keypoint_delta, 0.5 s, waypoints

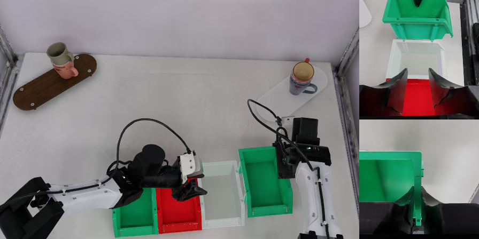R 283 1063 465, -4 90 43, 100 0 9, 10. L 58 1063 431, 94 33 12, 13 -1 -99, 41. Camera 1196, 0 86 51, 100 0 0

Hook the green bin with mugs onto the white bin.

R504517503506502496487502494 L500500500501500496500500505
